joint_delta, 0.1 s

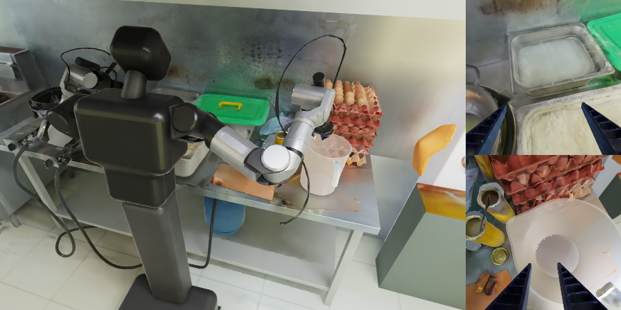R joints 29 -68 -66 -106 -80 85 -80, 274 -615 263, 58 -20 -79, -38 -92 -4, 36. L joints -15 48 30 -132 58 87 83, 447 319 276, 81 -21 -54, -27 -96 -3, 103. Camera -718 -509 886, 77 19 -61, 24 -97 0

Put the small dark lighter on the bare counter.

R506494499455501517541501
